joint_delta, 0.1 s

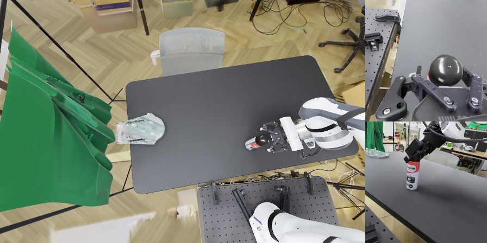R joints -2 3 -18 -149 45 122 28, 360 -1 139, -7 65 -76, 99 11 0, 81. Camera 249 389 928, 30 -3 -95, -9 -100 0

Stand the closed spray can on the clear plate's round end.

R458607487572544386413499
